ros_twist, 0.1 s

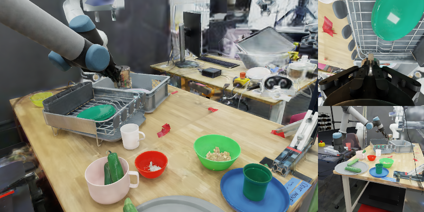R 600 298 228, 46 25 -85, -48 88 0, 5. Camera 180 -547 521, 55 72 -42, 77 -63 -5

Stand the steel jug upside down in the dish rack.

twist: {linear: {x: 0.007, y: 0.001, z: -0.056}, angular: {x: 0.00, y: 0.00, z: 0.00}}
gripper: {position: 0.000}
